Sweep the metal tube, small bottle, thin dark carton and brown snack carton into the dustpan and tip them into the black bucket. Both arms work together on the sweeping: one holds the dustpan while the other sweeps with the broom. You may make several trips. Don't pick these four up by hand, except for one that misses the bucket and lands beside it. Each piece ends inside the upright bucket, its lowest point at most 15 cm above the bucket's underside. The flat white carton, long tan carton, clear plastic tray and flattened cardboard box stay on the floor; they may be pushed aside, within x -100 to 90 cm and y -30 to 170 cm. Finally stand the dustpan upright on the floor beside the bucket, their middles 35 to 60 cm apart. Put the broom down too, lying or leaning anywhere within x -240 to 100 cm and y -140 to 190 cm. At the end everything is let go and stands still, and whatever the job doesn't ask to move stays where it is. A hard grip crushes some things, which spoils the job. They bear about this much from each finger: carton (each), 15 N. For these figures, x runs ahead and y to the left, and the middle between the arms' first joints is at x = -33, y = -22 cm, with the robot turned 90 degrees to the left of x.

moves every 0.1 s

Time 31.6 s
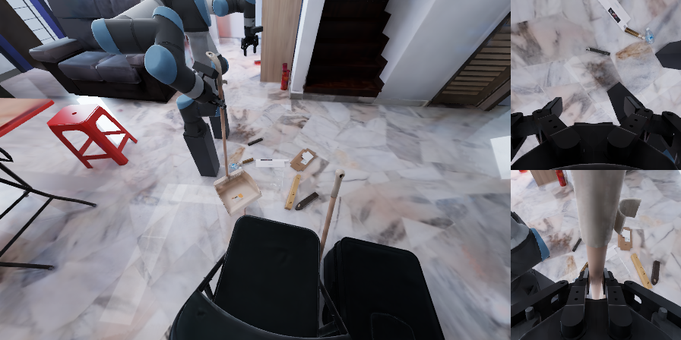C553 R465597412536573558581506441016 L488606594499600501430500429085

R553507616504507497490
R541507595504506497490
R536510597505505497490
R528511586505505497490
R521510571504504498490
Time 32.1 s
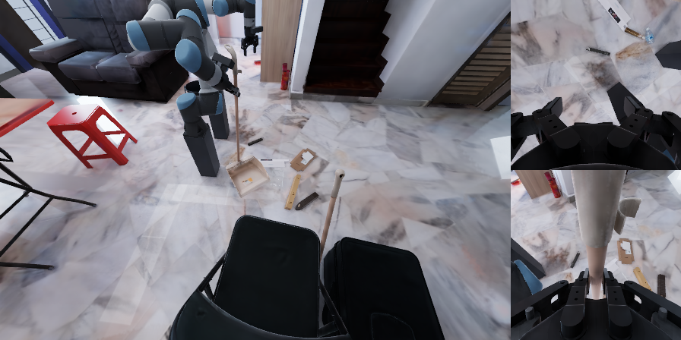C553 R477598442542570558577506437016 L488606594499600501430500429085

R514508550503502498490
R508505531
R505504516
R503502508
R502502504
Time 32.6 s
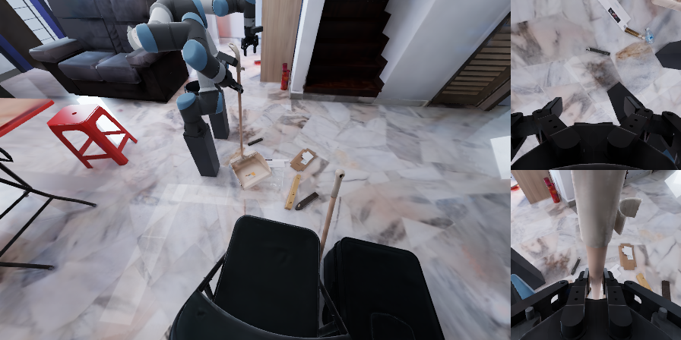C553 R479600451544568559576506436016 L488606594499600501430500429085

R501501502
R501501502
hold
hold
hold
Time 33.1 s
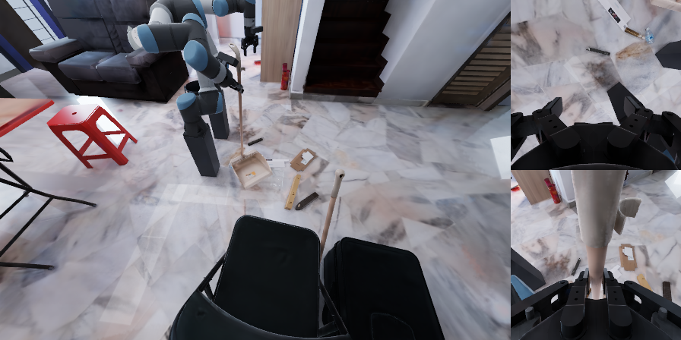C553 R480600452544568559577506436016 L488606594499600501430500429085

R503500498
R511499493499500502490
R524498486498499503490
R543497480497497504490
R565497476496496504490
R590499478495495504490
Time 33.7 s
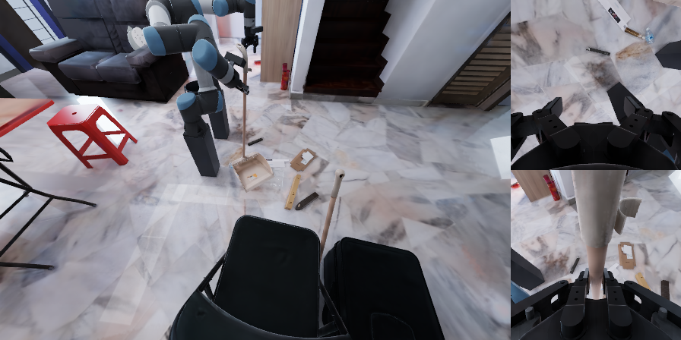C553 R488600448540570559577508437016 L488606594499600501430500429085

R615502485495494503490
R639508501495493502490
R614507506496494501490
R628513525497494500490
R639519549498493499490
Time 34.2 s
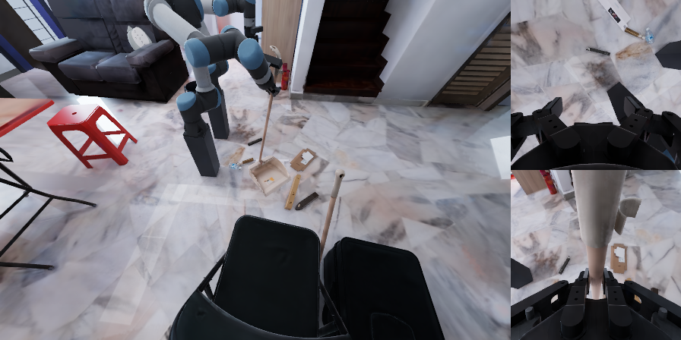C553 R523602448535574558581507442016 L488606594499600501430500429085

R613517544499495499490
R625523569500494498490
R592518556500496499490
R602525580501494498490
R576520564501496498490
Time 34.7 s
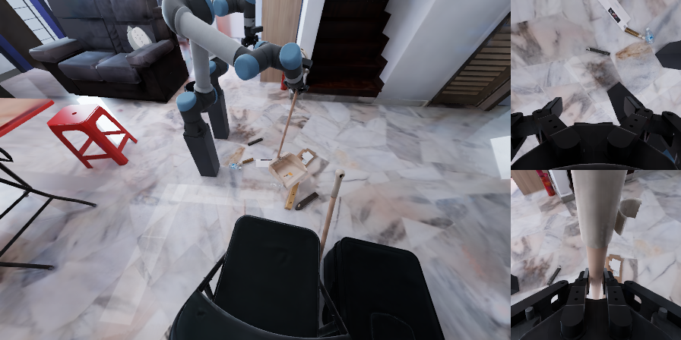C553 R556608466532574560584506447016 L488606594499600501430500429085

R586527589503494498490
R589533611504494497490
R571527593503495498490
R568531607504494498490
R558531609504494498490
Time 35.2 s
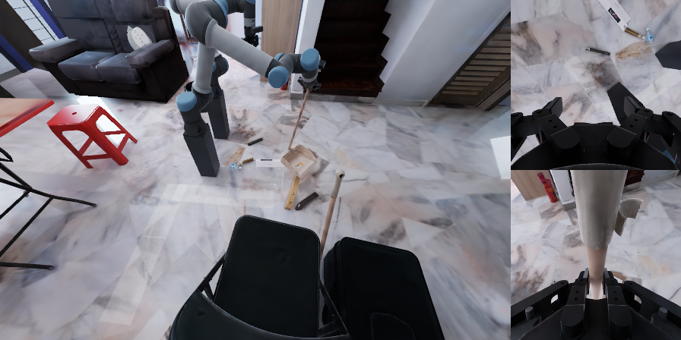C553 R579617495530571564587506452016 L488606594499600501430500429085

R549530605504495498490
R538525587504496499490
R525517560503497499490
R515510535
R509505518
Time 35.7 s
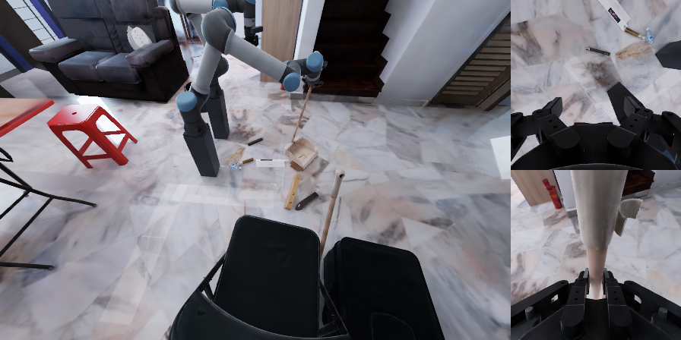C553 R589624518528568568589507456016 L488606594499600501430500429085

R505502507
R504500503
R503499500
R502499499
R501499498
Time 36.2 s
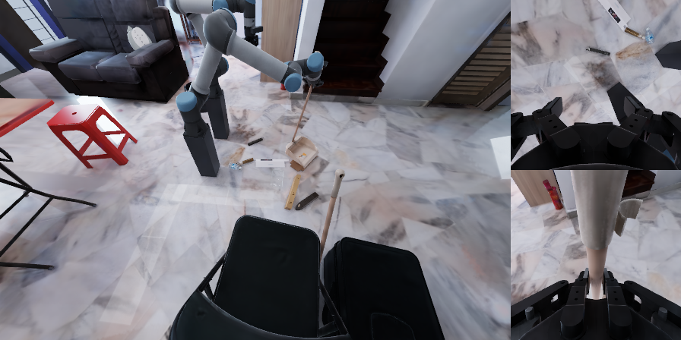C553 R590624520528568568590507456016 L488606594499600501430500429085

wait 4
L504502498501499499500
L517506494503497498500
L535513486506493495500
L556523475509489491500
L576532462512484486500
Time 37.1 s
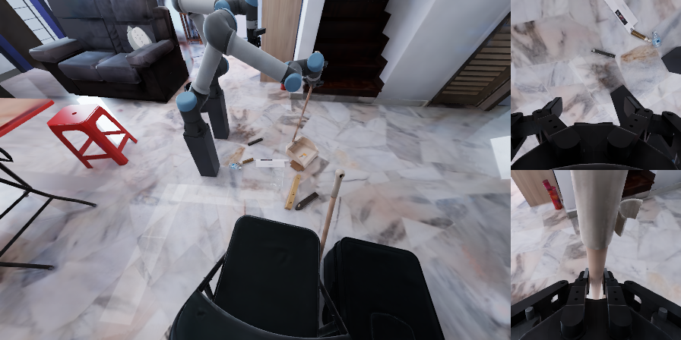C553 R591624520528568568590507456016 L495608592502600506434506425085

L592541449513480481500
L602550436513477477500
L580540446510482480500
L580546437509480477500
L578550430507480475500
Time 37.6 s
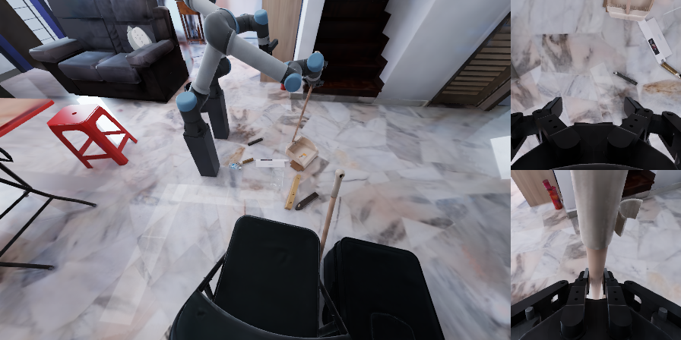C553 R590624520528568568590507456016 L521622576519596521454528416085

L578556420505478471500
L574560414503478468500
L565560415501479468500
L552555421499481469500
L539547433497485474500
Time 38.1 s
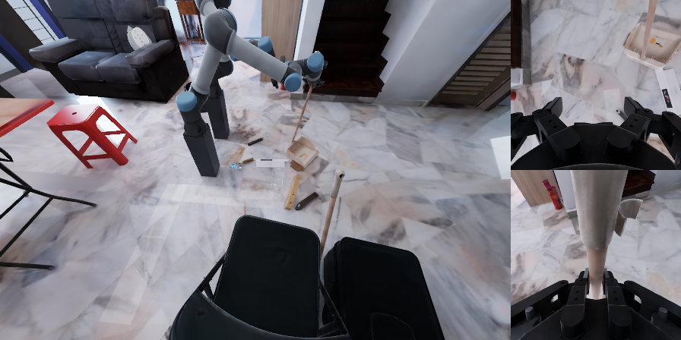C553 R590624520528568568590507456016 L542639553542585531484541410085

L527535449497489480500
L516523466497493487500
L509513479498496492500
L505506488499498496500
L503503493
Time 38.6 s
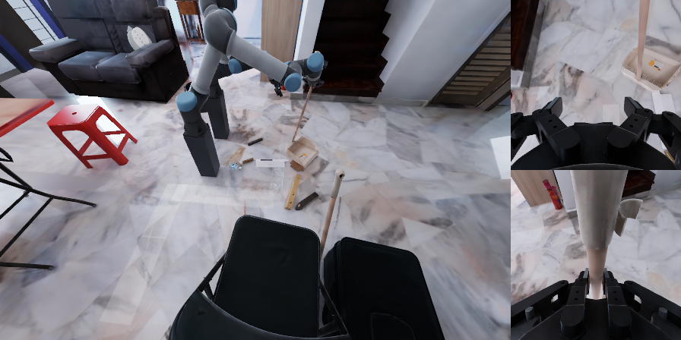C553 R590624520528568568590507456016 L547646544550580533496541409085

L502501496
L502500497
L501500498
hold
hold
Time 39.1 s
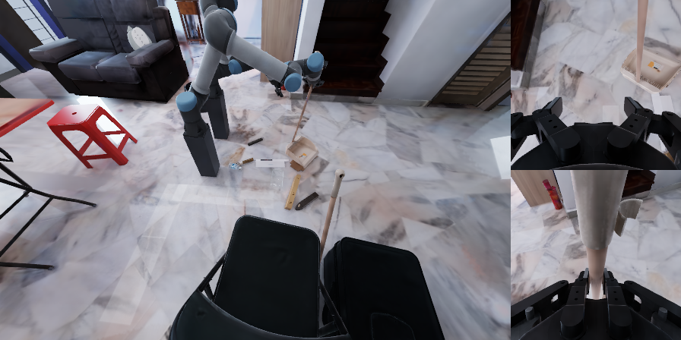C553 R590624520528568568590507456016 L547646543551579533497540409085

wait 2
L505501497500499498500
L517505488499494493500
L535512475497488486500
L553522460495482477500
L567533448492477469500
L573543440490474463500
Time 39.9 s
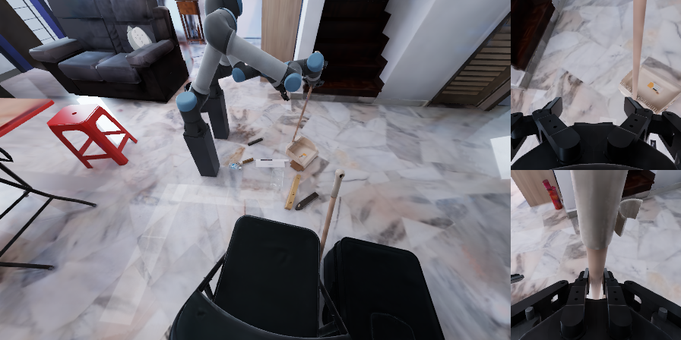C553 R590624520528568568590507456016 L559650534559571538516536408085

L572551438488473460500
L564555442487475460500
L552552450487479464500
L537543463489485472500
L523530476493491481500
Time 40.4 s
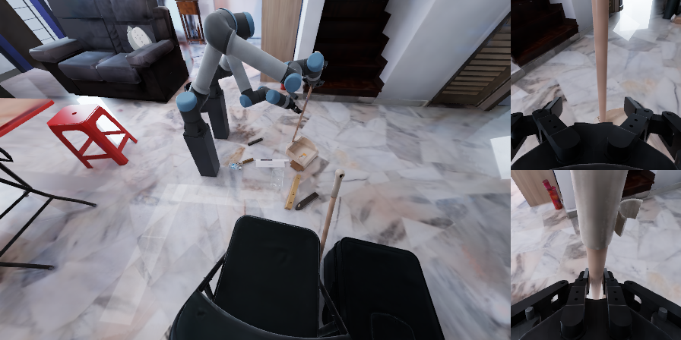C553 R590624519528568568590507456016 L577665518572551547547513413085

L513518486496495489500
L506510493498497494500
L503505497499499497500
L501503499
hold
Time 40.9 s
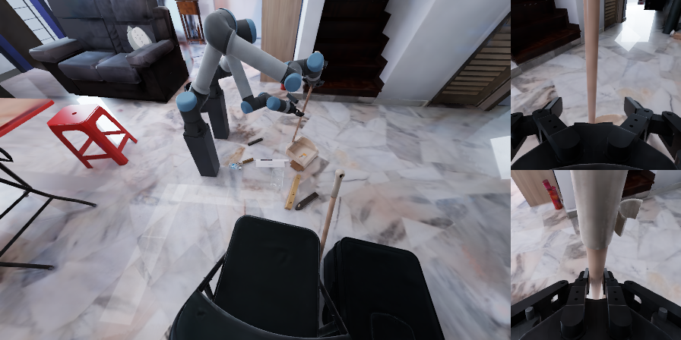C553 R590624519528568568590507456016 L580668516574547548551507414085

hold
hold
hold
hold
hold
L504502503500500501487
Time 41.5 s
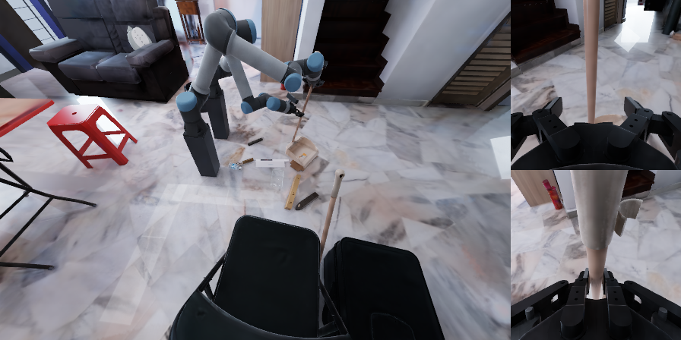C553 R590624519528568568590507456016 L580668515575546548551506414085

L507504505500500501487
L507505505500500501487
L509506507
L510506507500499500494
L511506507
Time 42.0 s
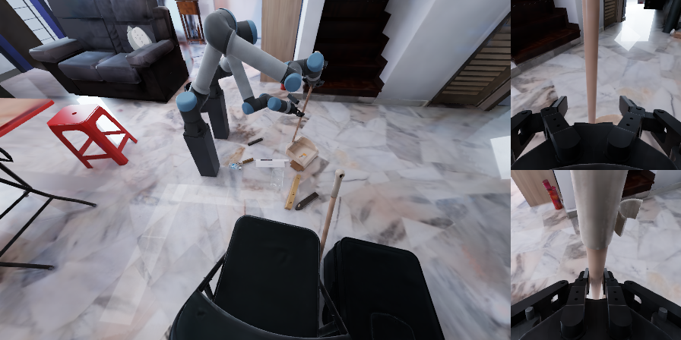C553 R590624519528568568590507456016 L582670517574547548551507414072

L511506507
L511505507
L511505507
L510504507
L509504506
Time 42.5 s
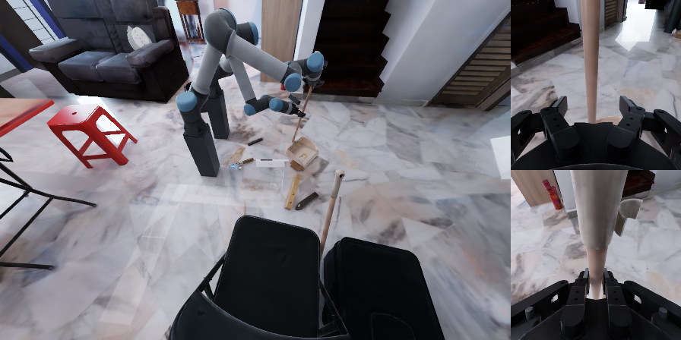C553 R590624519528568568590507456016 L584672519574547548551507414072

L508503505
L507503505
L507503504
L506503504
L506503504
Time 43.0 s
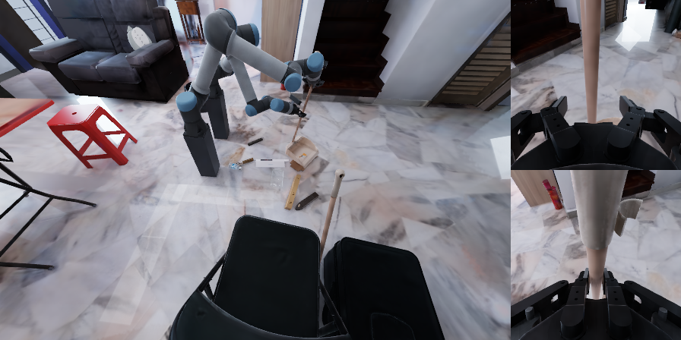C553 R590624519528568568590507456016 L586673520574547548551507414072

L506502504
L505502503
L505502503
L505502503
L505502503
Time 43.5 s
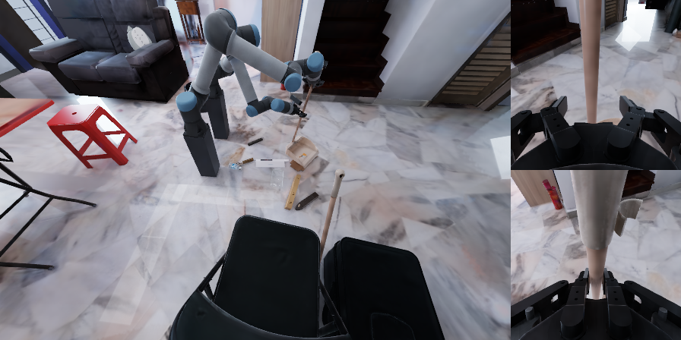C553 R590624519528568568590507456016 L587673520574547548551507414072

L505502503
L505502503
L505501503
L505501503
L504501503
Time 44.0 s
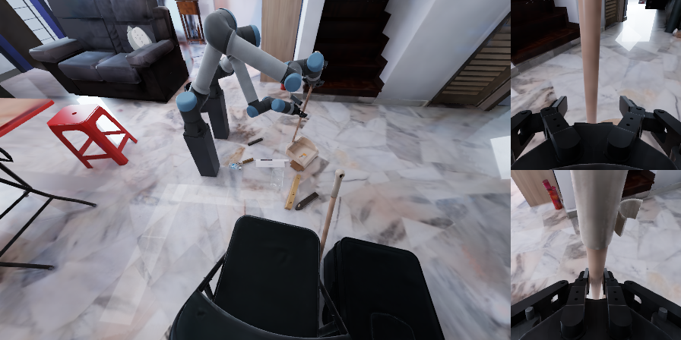C553 R590624519528568568590507456016 L588674521574547548551507414072

L504501503
L504501503
L503501502500500500460
L503501502500500500460
L502500501500500500460
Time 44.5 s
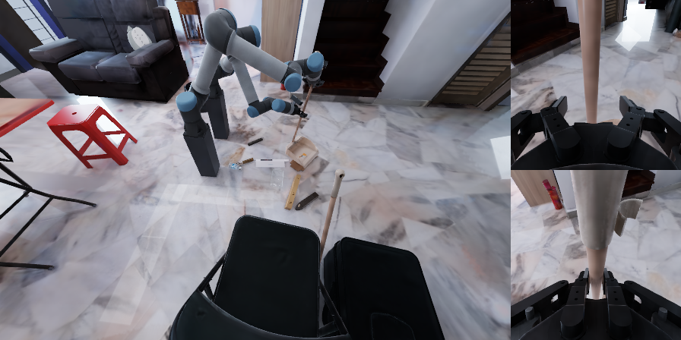C553 R590624519528568568590507456016 L589674521574547548551507414068

L502500501
L502500501499500500460
L501500501499500500460
L501500501499500500467
L500500500500500500468
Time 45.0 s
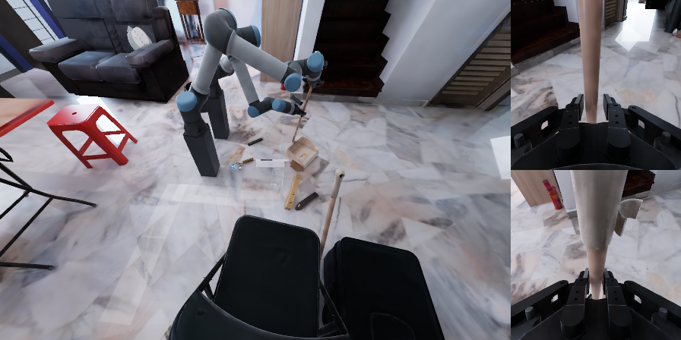C553 R590624519528568568590507456016 L589674522574547548551507414023

L500500500500500500472
L499500500500500500483
L499500500500500500484
L499500500500500500484
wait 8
R500500500500500500535
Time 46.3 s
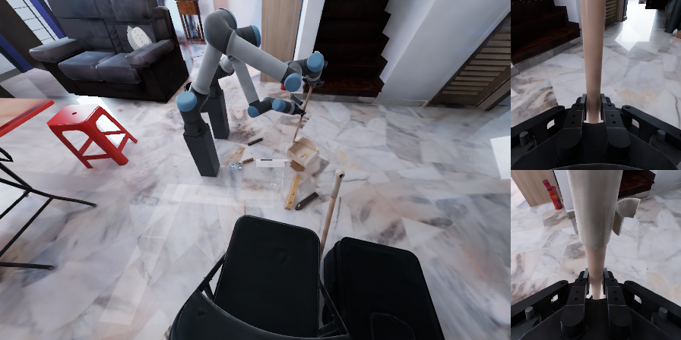C553 R590624520528568568590507456017 L589674522574547548551507414016

R500500500500500500535
R500500500500500500535
R500500500500500500535
R500500500500500500527
R500500500500500500512
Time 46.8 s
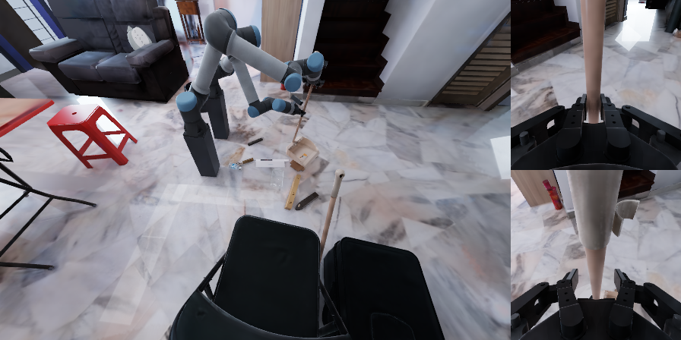C553 R590624520528568568590507456051 L589675522574547548551507414016

hold
hold
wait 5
R498495496500500500534
R497489493500500500534
R493474484500500500534
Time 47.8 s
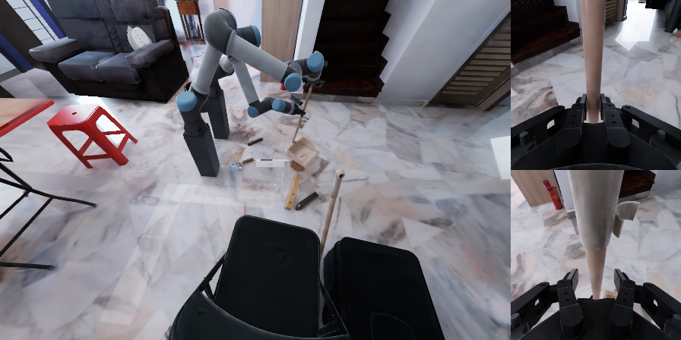C553 R590624519528568568590507456057 L589675522574547548551507414016

R490460475500500500534
R488449469500500500521
R486443466500500500507
R488450470
R489459475
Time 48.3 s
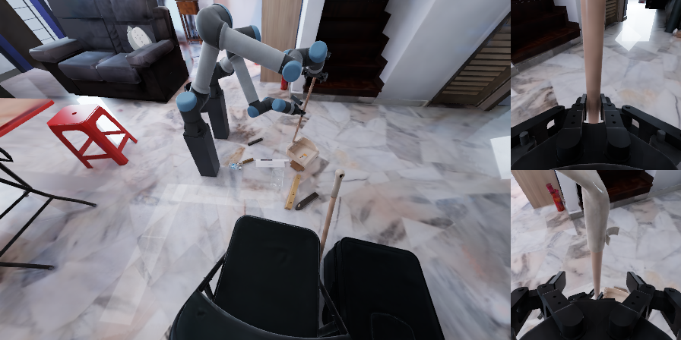C553 R587611511527568568590507456085 L589675522574547548551507414016

R493472483
R495482489
R497489493
R498493496
R499495497
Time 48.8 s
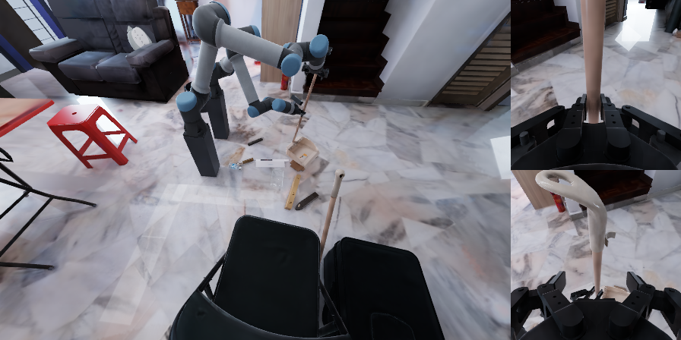C553 R586606508527568568590508457085 L589674522574547548551507414016

R499496498
R500497498
R500498499
hold
hold
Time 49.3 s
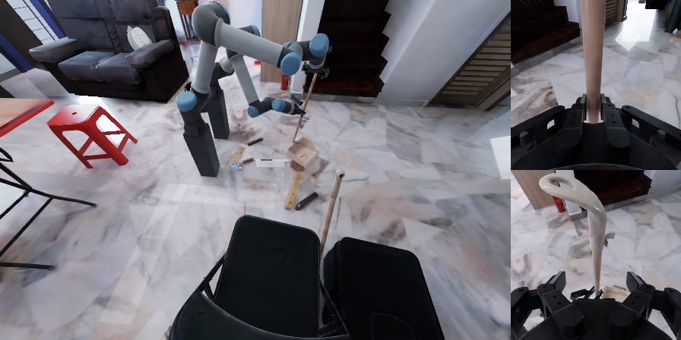C553 R585605508528568568590507456085 L589674522574547548551507414016

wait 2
R501502496499501500500
R504505486499504499500
R507511470498508498500
R511517450497512497500
R512524429496517496500
R512529409494522495500
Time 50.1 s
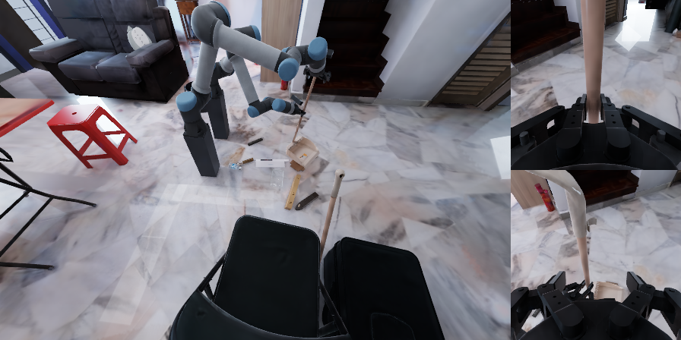C553 R588608497536569563585504448085 L589674522574547548551507414016

R510532392494527494500
R505534379493531493500
R499534370493533491500
R496526398495526493500
R489525396495527493500
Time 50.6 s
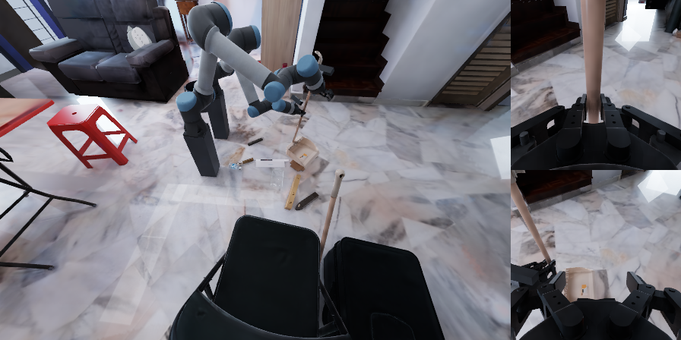C553 R590616463557569545566493426085 L589674522574547548551507414016

R482523394495529492500
R475522387495531491500
R468520385495533490500
R463517389496532490500
R460514399496530490500
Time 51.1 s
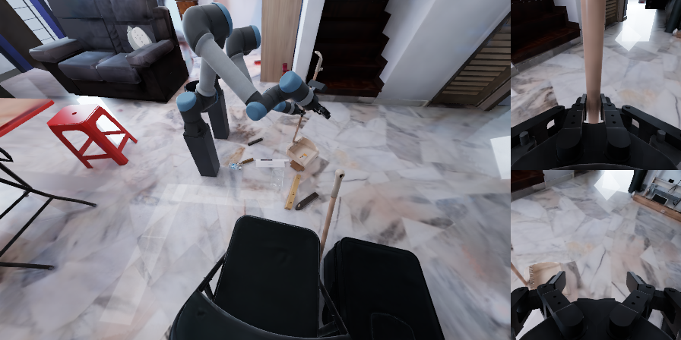C553 R584622430574564521539484409085 L589674522574547548551507414016

R460511414497526491500
R464508431497522493500
R472506451498516495500
R481505469499510497500
R488504483500506498500
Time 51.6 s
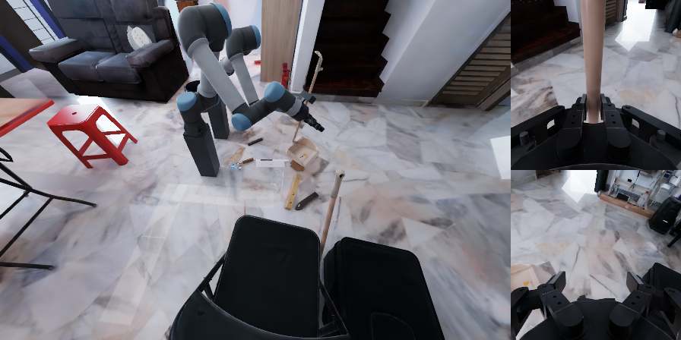C553 R575624410581558503518479404085 L589674522574547548551507414016

R493504492500503499500
R496503497
R497503499
R498503500
R499503500
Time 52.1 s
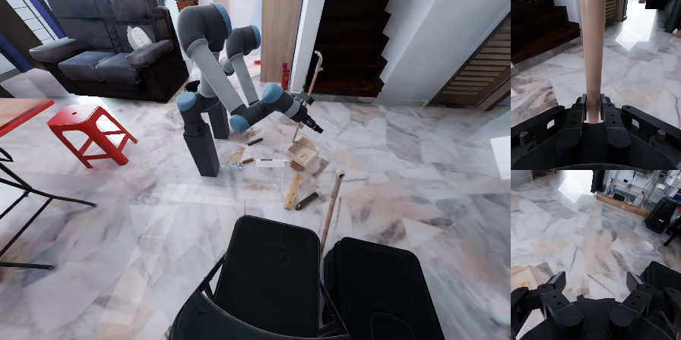C553 R574624409582558501516479404085 L589674522574547548551507414016

R499502500
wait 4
R502503488499503500500
R506509455497512498500
R509517408494524496500
R506526358490537492500
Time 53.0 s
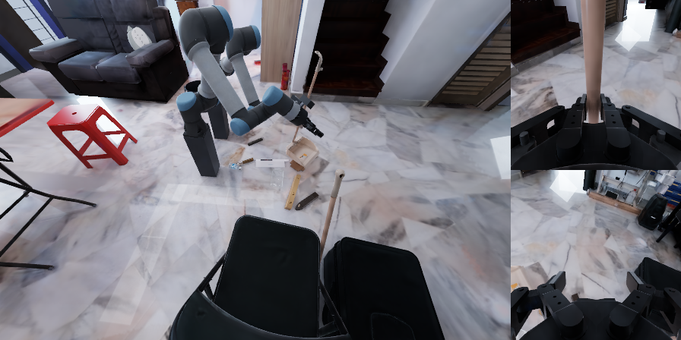C553 R575626399582557493507477403085 L589674522574547548551507414016

R504522374491533492500
R493527349490541488500
R491520387493531490500
R479524369492537486500
R466526363491541483500
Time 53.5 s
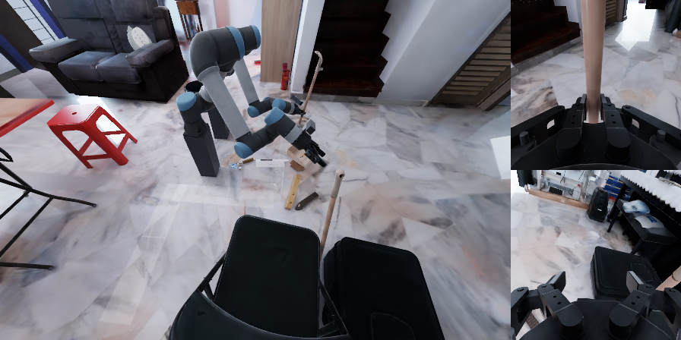C553 R573633359578546457469469410085 L589674522574547548551507414016

R470522390493533485500
R463522396492533484500
R467518420494526487500
R475513444496518490500
R483509465497511494500
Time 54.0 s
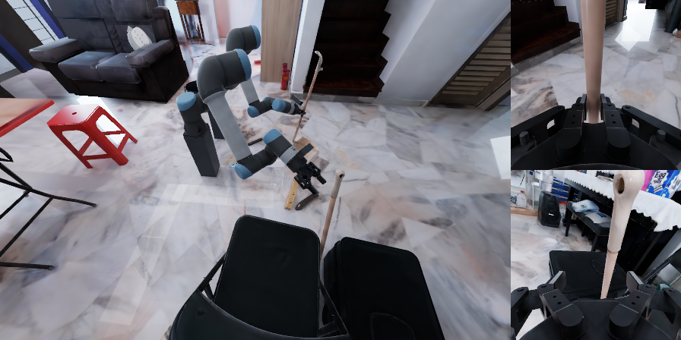C553 R564639330566532432438471427085 L589674522574547548551507414016

R491506481498506496500
R496504491499503498500
R499502495
R500502497
R501501498
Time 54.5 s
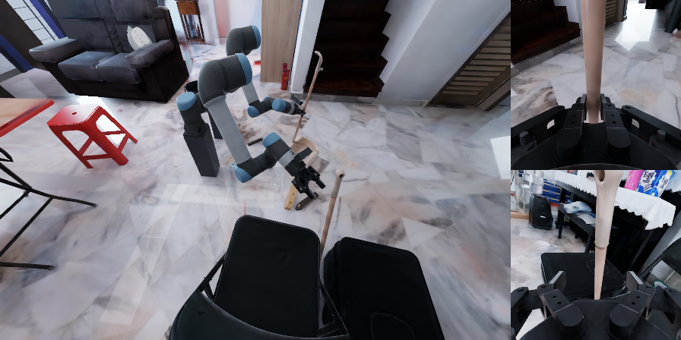C553 R562640327564529429435471430085 L589674522574547548551507414016

hold
hold
hold
hold
hold
R503502497500499501488
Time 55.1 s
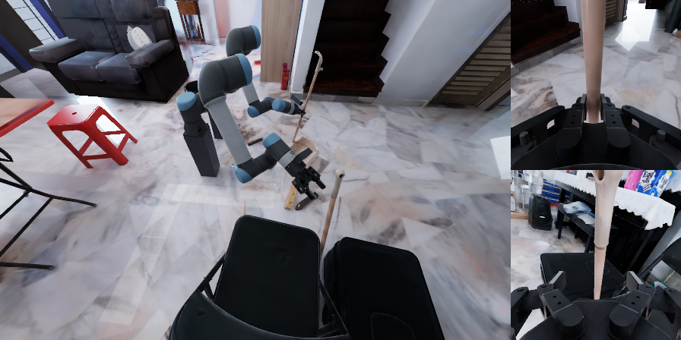C553 R562640327564529429435471430085 L589674522574547548551507414016

R506503493500498501488
R509504489501497501488
R511505485501497501490
R512506483501496501500
R513507481501496501500
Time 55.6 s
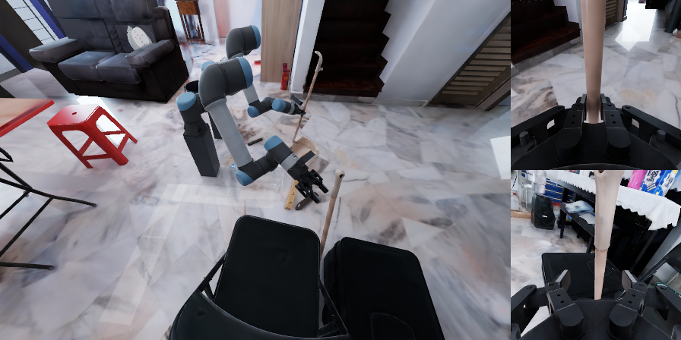C553 R565641323565530431437471428072 L589674522574547548551507414016

R511506485500497501500
R511506484500497501500
R511506484500497501500
R512506483500497502500
R513506482501497502500
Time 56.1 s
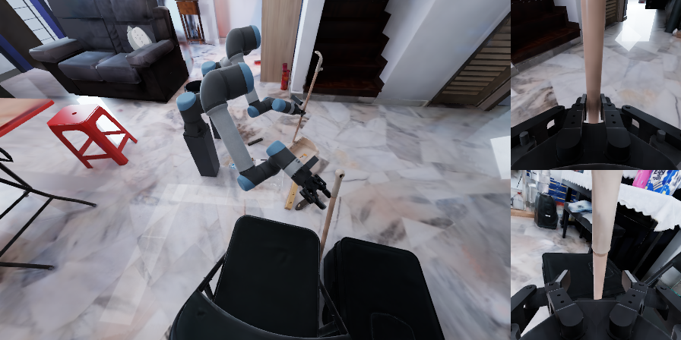C553 R569643319567531433440471426072 L589674522574547548551507414016

R511505485501497501500
R510505485
R510505485500497501500
R507504489
R505503492
